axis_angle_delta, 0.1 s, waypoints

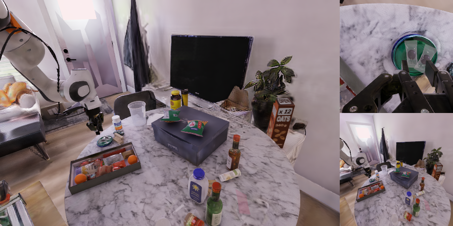R 466 395 85, 0 -1 -100, 83 56 -1, 31. Camera 150 -427 588, 66 59 -47, 64 -76 -6

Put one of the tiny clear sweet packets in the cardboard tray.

position: 0.0 0.0 -1.0; rotation: 0.37 -0.23 0.90 1.0; gripper: 2.6
